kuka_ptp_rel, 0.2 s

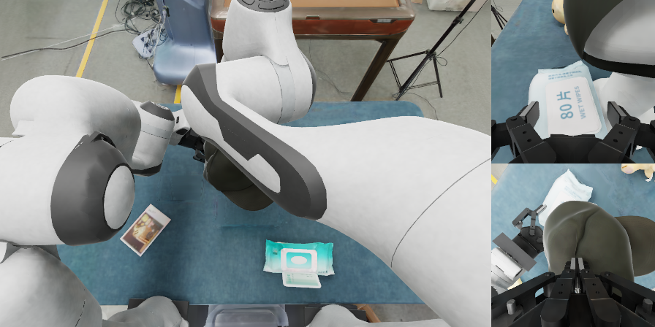R joints 20 -6 10 -123 12 121 19, 451 45 319, -1 17 -98, -65 -75 -13, 1. L joints -7 25 7 -126 -73 124 99, 527 97 86, 5 -77 -64, -100 -6 0, 81. Camera 130 -7 862, 40 3 -92, 4 -100 -1

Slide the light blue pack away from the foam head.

R: GRIP(0.0)
L: PTP_REL {A1 -0.03, A2 0.94, A3 -0.25, A4 0.27, A5 -0.70, A6 0.36, A7 0.76}
